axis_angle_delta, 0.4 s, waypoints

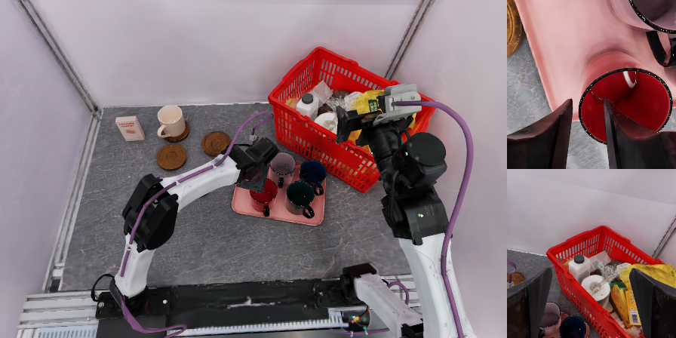R 294 -262 481, 98 14 12, 13 -98 12, 84. L 322 -41 87, 41 -15 -90, -34 -94 0, 31. Camera -138 -13 967, 51 -3 -86, -5 -100 1

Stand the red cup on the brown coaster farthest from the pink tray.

right position: 0.0 0.0 0.0; rotation: 0.53 -0.76 0.37 0.1
left position: 0.1 0.3 -0.5; rotation: 0.86 0.52 -0.04 0.5; gripper: 0.0
